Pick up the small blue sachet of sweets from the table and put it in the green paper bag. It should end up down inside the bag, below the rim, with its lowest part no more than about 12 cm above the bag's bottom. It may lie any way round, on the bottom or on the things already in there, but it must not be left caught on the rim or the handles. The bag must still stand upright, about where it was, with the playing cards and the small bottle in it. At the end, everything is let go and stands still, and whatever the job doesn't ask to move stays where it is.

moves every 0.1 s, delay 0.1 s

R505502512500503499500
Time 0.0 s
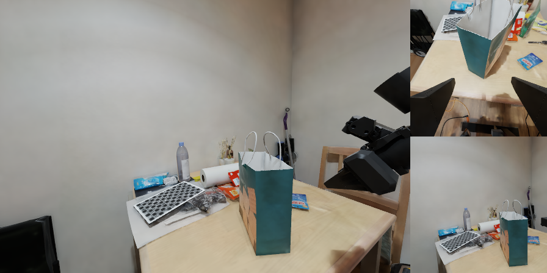C508 R570539328458568560582500558087

R518508540499512497500
R538515571499521495500
R555522585499525493500
R562525578498524493500
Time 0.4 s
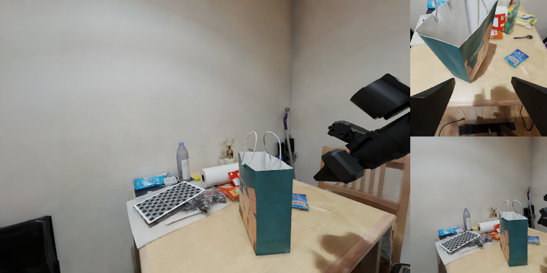C508 R580544347473571565591497541087

R548518552499517496500
R521507521500507498500
R503500504
R499498500
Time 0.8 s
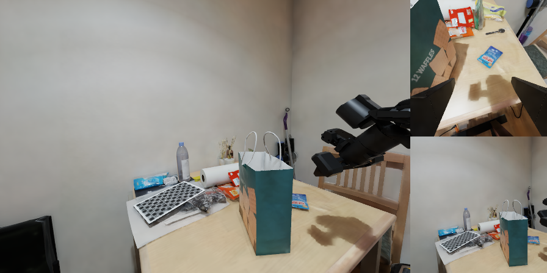C508 R594550364490573568597492523087

hold
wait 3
R500501503
R499503512
R498508523499501499500
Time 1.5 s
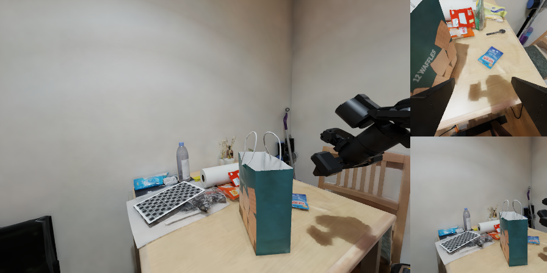C508 R594550365490573568597492523087

R498514534498502498500
R497519542498502497500
R497526548498502497500
R499533551498502497500
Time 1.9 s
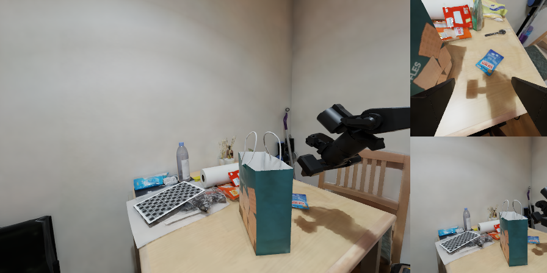C508 R593558382494575566597489521087

R500539551497502497500
R501544549497502497500
R502548545497502497500
R503549540498502497500
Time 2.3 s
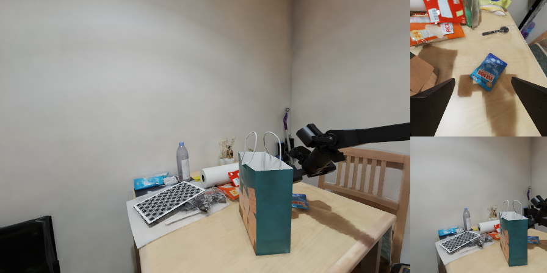C508 R593573399498578563597487520087

R504547533498502497500
R503540525498501498500
R503531518499501498500
R502518511
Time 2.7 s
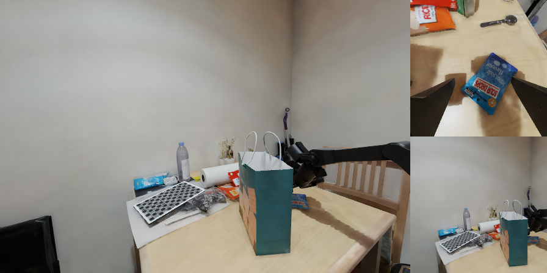C508 R595591410502580560597484518087

R502507505
hold
hold
hold
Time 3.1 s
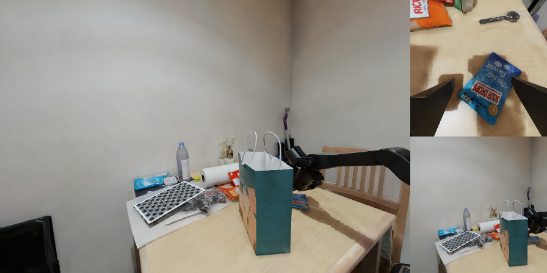C508 R595595412503580561597483518087

hold
R500504500
R499507501
R499510501
R500511501
R500511501
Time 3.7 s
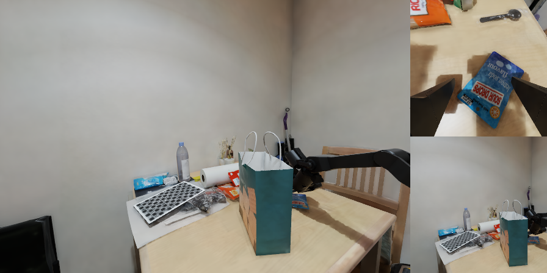C508 R595597413503579561597483517087

R500511500
R500511500
R500511500
R503507498
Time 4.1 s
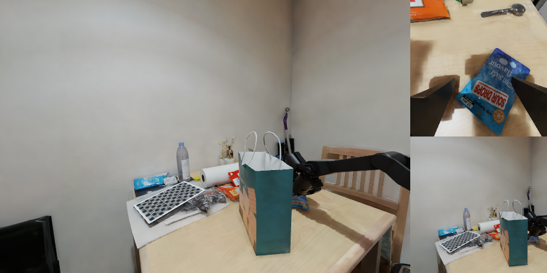C508 R595602413503579561597483517087

R505503496
R506501493501501500500
R508500492
R509502491501501500500
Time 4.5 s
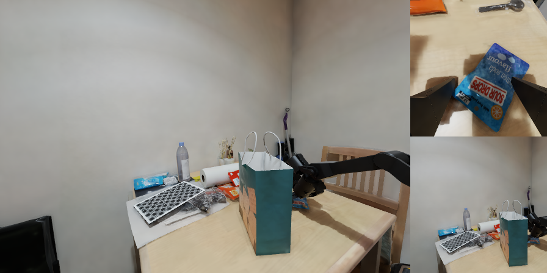C508 R597603411503579561597483517087

R510501492501502500500
R510501492502502501500
R509500492
R510501493502502500500
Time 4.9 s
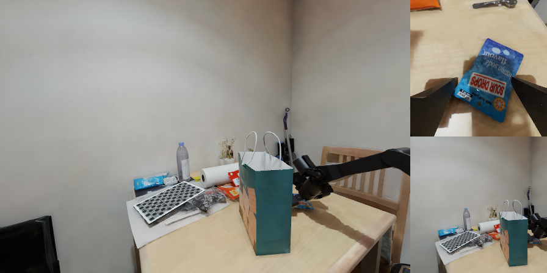C508 R601603408505578563597483514087

R510501493
R505502495
R505500495501502500500
R506500495502502501500
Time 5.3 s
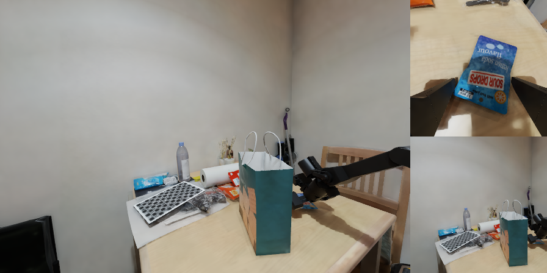C508 R604603405506576564598482512087

R506500496
R505497499503503501500
R502494502505504502500
R502494504507505503500
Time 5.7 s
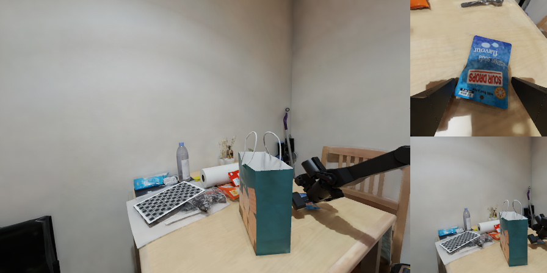C508 R606602405507574567598483508087

R503496504507505504500
R503497504507505504500
R503499504506505503500
R502499504506505503500
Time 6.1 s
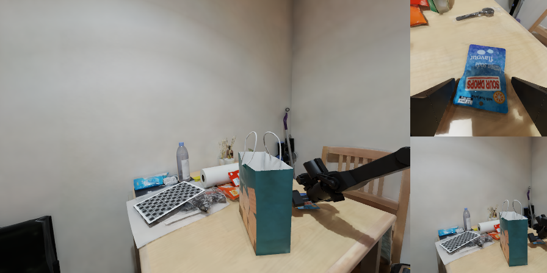C508 R607600407509568573599487500087

R502498504506504503500
R502499504506504503500
R503500503505504503500
R501499503505504503500
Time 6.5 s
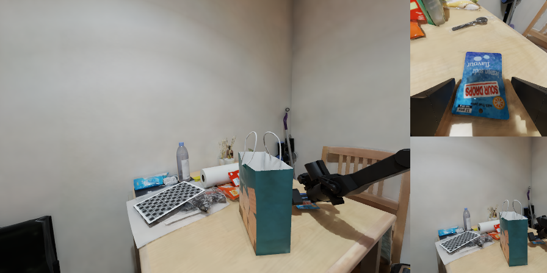C508 R608600408511561578599491493087

R501500503505503503500
R502499503506503503500
R502499503506504503500
R503498503506504503500
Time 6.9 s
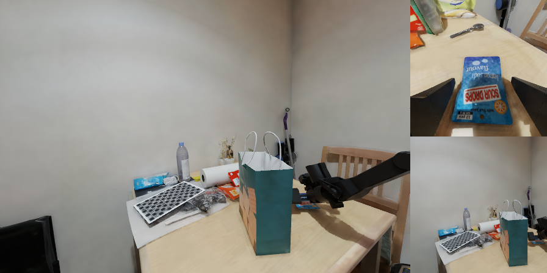C508 R608599410512555582599496488087

R502499503505503503500
R502500502502502502500
R500501500
hold
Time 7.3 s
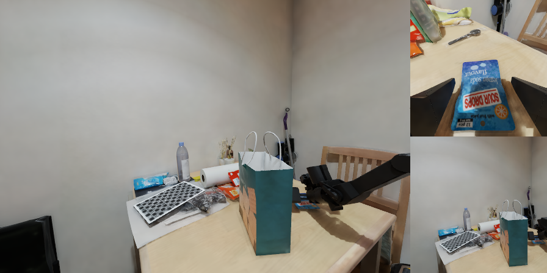C508 R609599411514551585599500484087

hold
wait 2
R498505502500499500500
R498510503500498500500
R497511502
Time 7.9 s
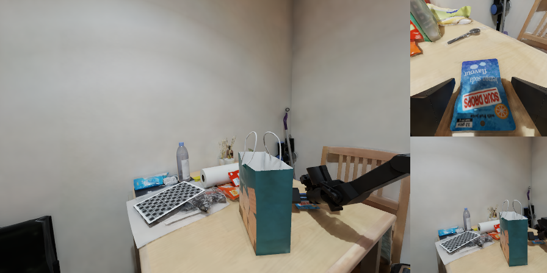C508 R609600411514552585599500484087

R499511501
R500510500
R500510500
R499507496
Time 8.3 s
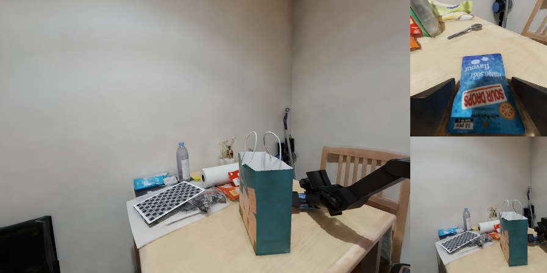C508 R608605411512552585599500485087

R499503493500501500500
R498502490
R497500490500502500500
R498500493
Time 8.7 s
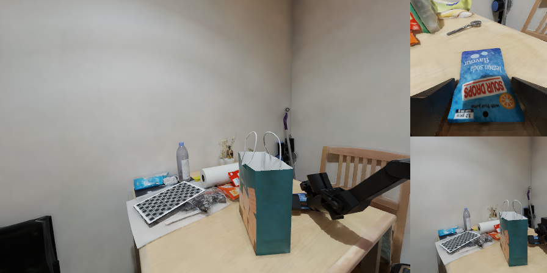C508 R608606408514552585599500484087

R498500493
R499500493
R499500493
R499500494
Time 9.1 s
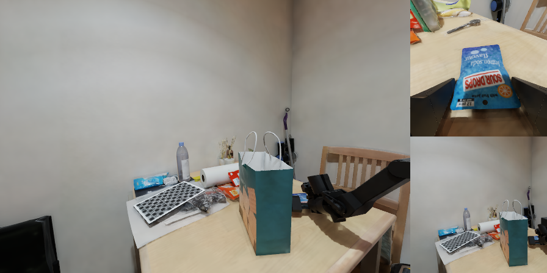C508 R607606406514552584599500483087

R499501494
R499500495
R499500495
R499501495
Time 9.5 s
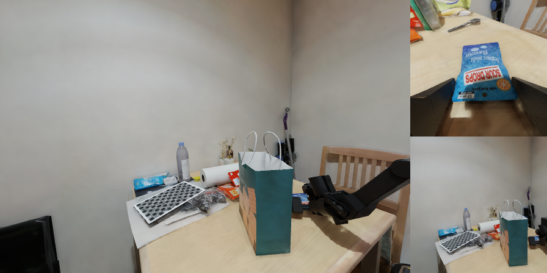C508 R607606403514552584599500483087

R499500496
R499499497
R499500496
R499500496
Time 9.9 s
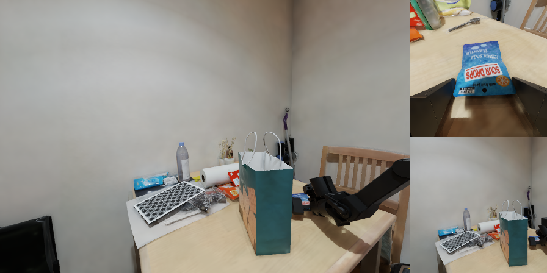C508 R606605402514552584599500483087

R499500495
R499500495
R500501495
R500500497
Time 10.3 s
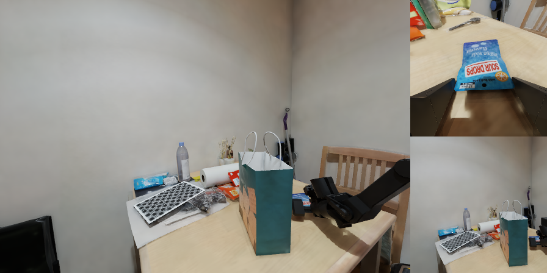C508 R606606400514552584599500483087

R499499498
R499500497
R499500497
hold
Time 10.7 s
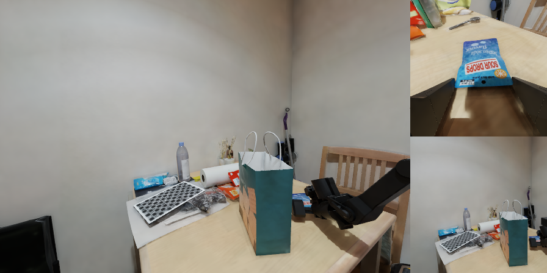C508 R606606399514552584599500483087

hold
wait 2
R500500500500500500486
R501500501500500500486
R500501500500500500490
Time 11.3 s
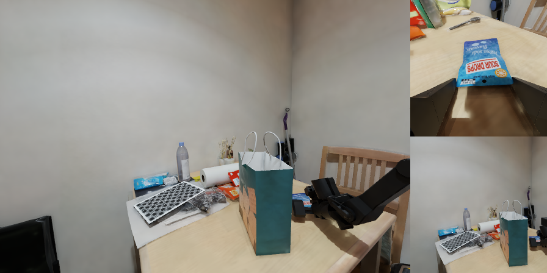C508 R606605399514551585599500483082

R500499500500500500492
R500500500500500500492
R500500500500500500492
R500494500
R500489500
R500486500500499497490
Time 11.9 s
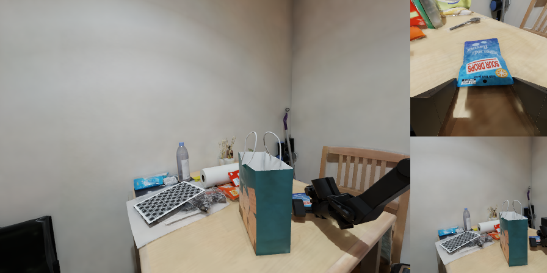C508 R606604399514552584599500483081

R500486499499498495490
R501486498498495491490
R500486497498493488490
R500487497498492486490
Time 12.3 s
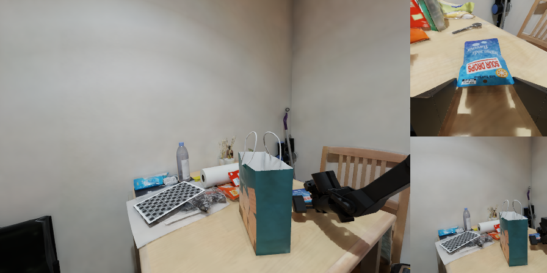C508 R606598398515551584599489489080

R501488496498492485490
R501488495497492484490
R500488495497491483490
R500493497498494489490
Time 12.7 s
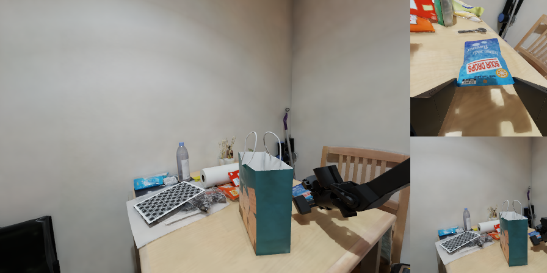C508 R606593397515551584595468502080

R500498499499498496490
hold
hold
hold
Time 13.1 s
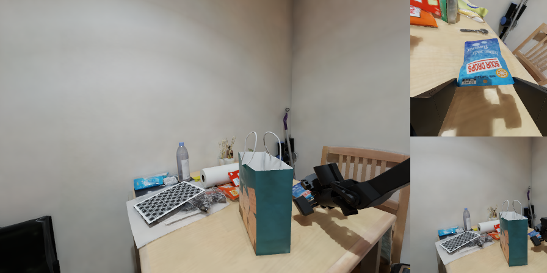C508 R606593396515552584593464505080

hold
R500498500500499499490
R497492499500497497490
R494485497500495494490
R492477494500493491490
R489470492499490488490
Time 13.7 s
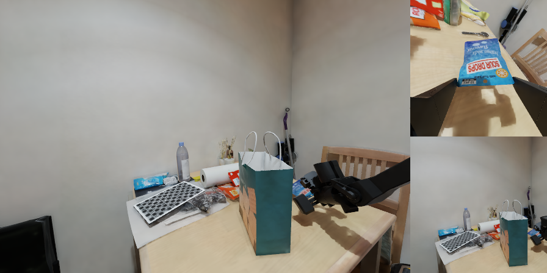C508 R605588396514551585591459509080

R488464489499488485490
R487458486500486483490
R486455482500485481490
R485454479500484479490
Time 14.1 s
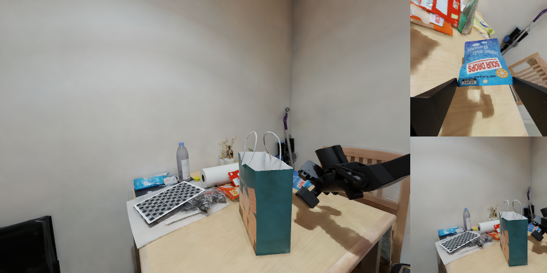C508 R600571391508549587575439527080

R486452475501484478490
R487451471502483477490
R489452467502482476490
R491454464502482476490
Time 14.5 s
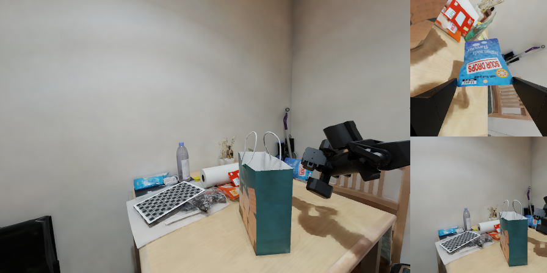C508 R595554382503546589549422539080

R493456462503483476490
R494458460504483476490
R496463460504484477490
R498467460504485478490
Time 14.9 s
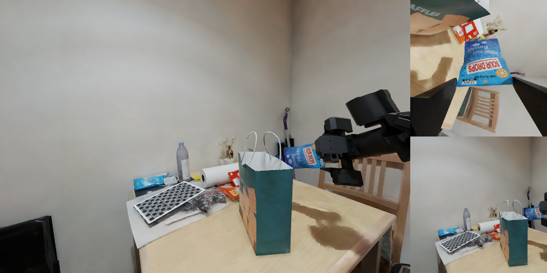C508 R592534365493542590505410543080

R500471461504486480490
R501475464504487481490
R502479467504489483490
R502483472503491486490
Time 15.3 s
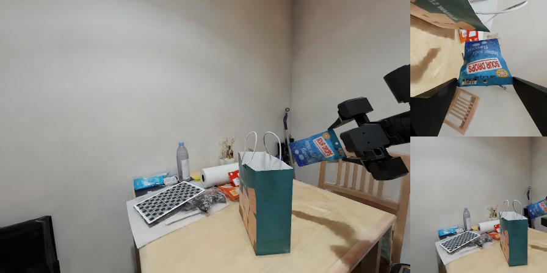C508 R592525352487540591477410537080

R502487477503493489490
R502491483502494492490
R502495490502497495490
R500499495
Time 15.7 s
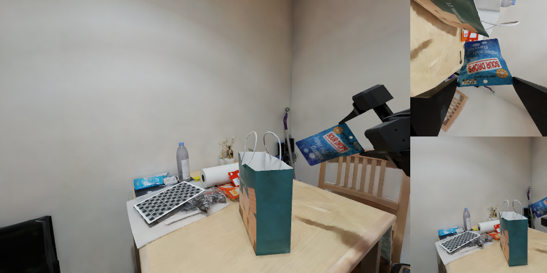C508 R593520344483539591461413530080

R500500499
hold
hold
hold
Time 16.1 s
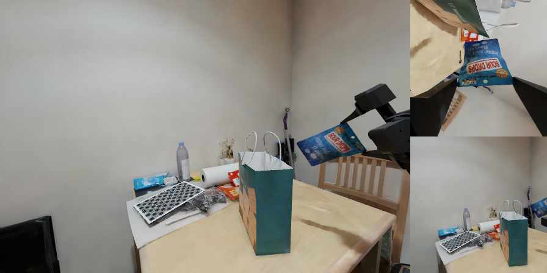C508 R593520343484539591460413530080

hold
R498499500500499498490
R494495502500497494490
R487492504500493489490
R480488505500490484490
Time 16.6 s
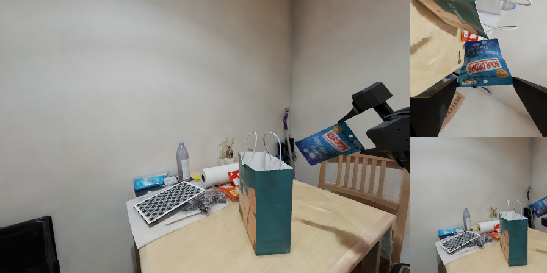C508 R591518344483539590455415529080

R475486506500488479490
R470485506501486475490
R466485506502484473490
R463487505502482471490
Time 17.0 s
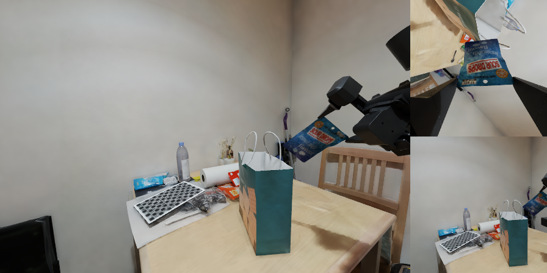C508 R581513346479545587428433517080

R463488503502481471490
R463490501503481471490
R463493499504481472490
R465495498504482474490
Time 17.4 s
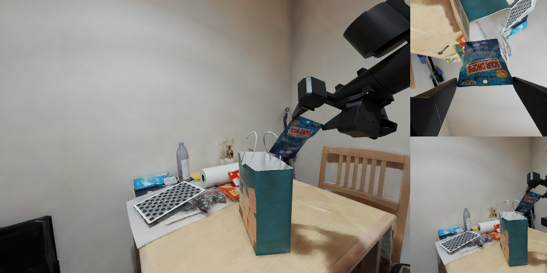C508 R566508348474551582406466492080

R469498497503484478490
R474499496503486482490
R481500496503490486490
R489500498502494491490
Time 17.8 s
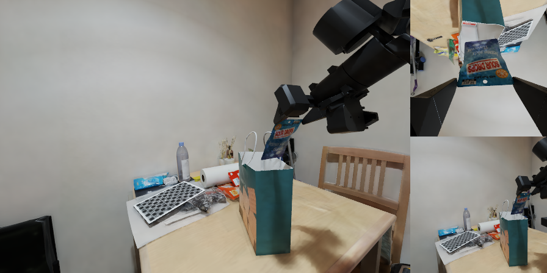C508 R554507346472556578405494470080

R496500499501498497490
hold
hold
hold
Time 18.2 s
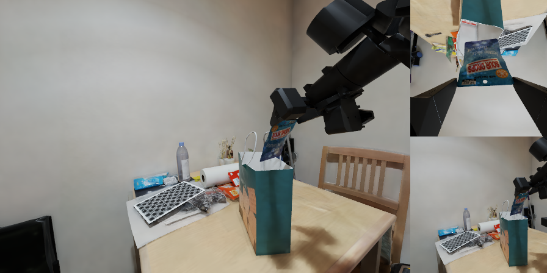C508 R552507346472556578406500466080

hold
R494517512496501498490
R484558537486505496490
R482593555479509494490
R488586546481509495490
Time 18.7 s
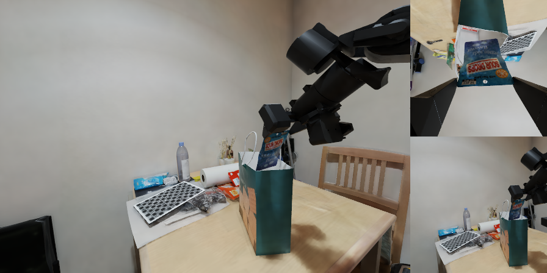C508 R548521355478565572404500471080

R496541521491504498490
R499506504
R499497499
hold
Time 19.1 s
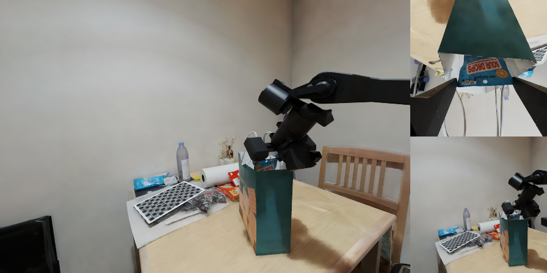C508 R547538363484575564403499477080

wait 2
R500505500
R500510501
R500511501
R499509500
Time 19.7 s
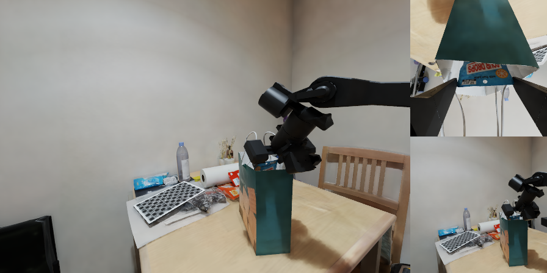C508 R547541363484575564403499477080

R500506500
R500504500
R500501500500500500514
R500500500500500500506
